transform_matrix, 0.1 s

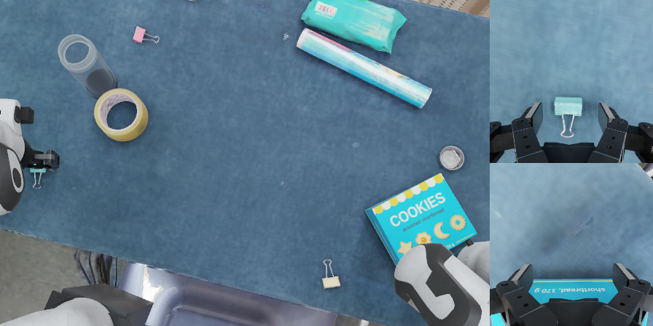R 379 -373 46, 1 0 -100, -75 66 0, 85. L 276 468 30, 0 0 -100, 37 -93 0, 60. Camera 243 -6 1086, 18 7 -98, 36 -93 0
right matrix: -0.665 -0.747 0.007 0.379 -0.747 0.665 0.002 -0.373 -0.006 -0.004 -1.000 0.046; gripper: 0.085
left matrix: 0.929 0.369 0.004 0.276 0.369 -0.929 -0.001 0.468 0.003 0.003 -1.000 0.030; gripper: 0.060

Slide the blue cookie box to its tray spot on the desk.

right matrix: -0.597 -0.802 -0.001 0.414 -0.802 0.597 0.001 -0.349 0.000 0.002 -1.000 0.038
left matrix: 0.938 0.345 -0.005 0.277 0.345 -0.938 -0.001 0.471 -0.005 -0.001 -1.000 0.025
